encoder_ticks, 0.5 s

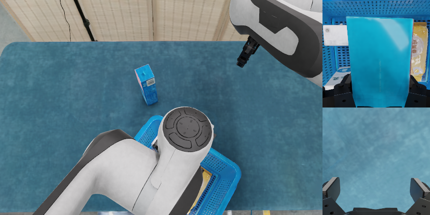R joints -7 10 4 -107 -1 117 -102, 603 -287 276, 0 0 -100, 81 -59 0, 85. L joints 2 -21 -49 -147 -22 131 -40, 292 -65 205, 0 -1 -100, -58 -81 1, 49. Camera 199 -22 824, 39 -1 -92, -1 -100 0
1963,2166,2093,829,2041,3382,885,85,2066,1805,1489,376,1794,3540,1597,49

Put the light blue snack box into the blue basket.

1963,2166,2093,829,2041,3382,885,85,2135,1925,1409,350,1882,3664,1520,49
